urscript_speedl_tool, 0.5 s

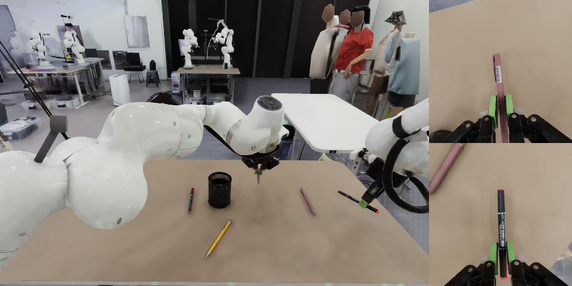R 502 519 609, -16 97 20, 80 1 60, 10. L 173 496 757, 7 91 42, 99 0 -15, 10. Camera 577, 0 45 89, 100 -1 0

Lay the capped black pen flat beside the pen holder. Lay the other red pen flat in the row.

speedl(in_tool([0.136, -0.139, 0.009, -0.03, 0.00, 0.31]), a=5) # right
rq_move(255) # right
speedl(in_tool([0.038, -0.189, -0.119, 0.04, 0.01, -0.06]), a=5) # left
rq_move(255) # left
